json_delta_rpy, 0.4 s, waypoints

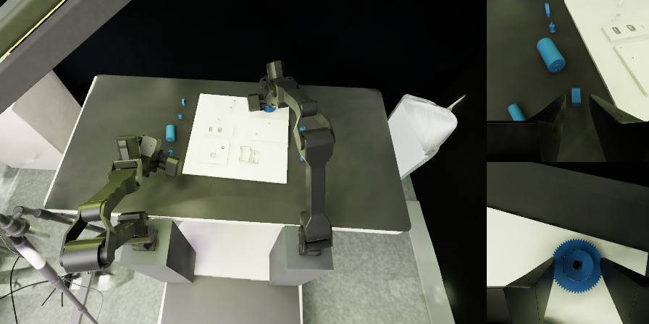R 530 -136 31, 50 11 -86, 21 -98 0, 46. L 282 226 53, 72 -25 -64, -33 -95 1, 25. Camera -190 -45 887, 47 0 -88, 3 -100 1

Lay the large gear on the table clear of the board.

{"right": {"position": {"x": 0.9, "y": 0.4, "z": 0.0}, "rotation": {"roll": 0.0, "pitch": -0.1, "yaw": 0.0}, "grip": 0.00}, "left": {"position": {"x": -0.1, "y": 0.0, "z": -0.1}}}
